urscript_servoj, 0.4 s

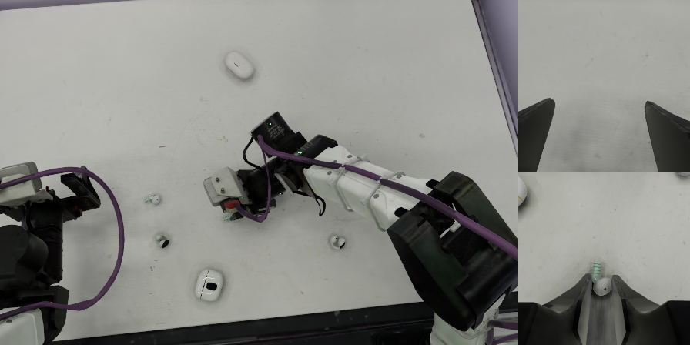R joints 33 120 71 -22 -54 -66, 278 22 20, -28 79 -55, 94 34 0, 18. L joints -2 85 13 59 -8 -3, 360 316 92, 97 11 -21, 12 -99 1, 86. Camera 135 -11 771, 27 -3 -96, -11 -99 0
servoj([0.5810, 2.0941, 1.2420, -0.3832, -0.9456, -1.1478]) # right
rq_move(203) # right
servoj([-0.0366, 1.4857, 0.2291, 1.0308, -0.1439, -0.0483]) # left
rq_move(0) # left

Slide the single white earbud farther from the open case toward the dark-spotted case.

servoj([0.5993, 2.0878, 1.2345, -0.3493, -0.9903, -1.1509]) # right
rq_move(217) # right
